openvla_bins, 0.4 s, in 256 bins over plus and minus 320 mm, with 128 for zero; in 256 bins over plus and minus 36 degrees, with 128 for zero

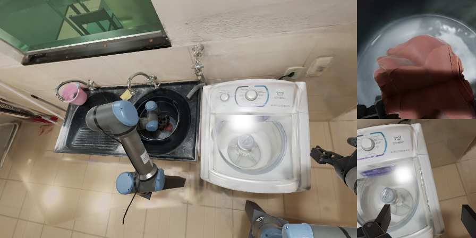R 496 106 563, 37 -20 91, 92 21 -33, 87. L -114 64 1421, 23 50 84, -72 66 -20, 73. Camera 1120, -28 -31 -91

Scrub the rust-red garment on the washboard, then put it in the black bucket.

128 128 128 128 128 128 255 128 128 128 128 128 127 254
